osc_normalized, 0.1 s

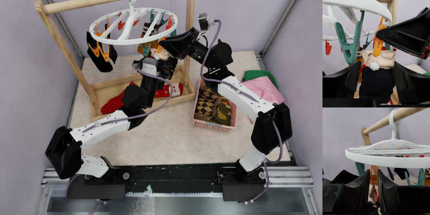R 379 28 464, 36 83 42, 92 -24 -33, 18. L 360 51 406, 89 -25 39, -27 -96 -1, 70. Camera -158 16 955, 48 4 -88, 0 -100 -4

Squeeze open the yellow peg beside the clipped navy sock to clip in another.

[0.000, 0.000, 0.000, 0.000, 0.000, 0.000, 1.00, 0.000, -0.002, -0.006, 0.000, 0.000, 0.000, -0.39]
